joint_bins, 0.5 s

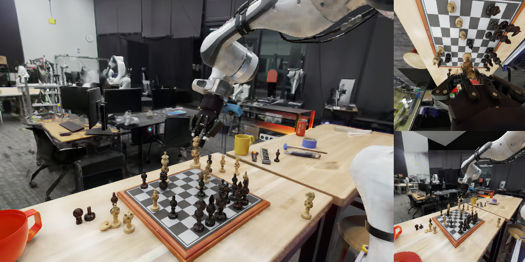R joints 55 -1 -65 -119 27 110 -114, 524 13 205, -4 45 -89, -100 -5 1, 27. Camera 28 472 418, 72 -65 -25, -66 -75 5

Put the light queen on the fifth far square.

92 166 153 159 157 114 121 0
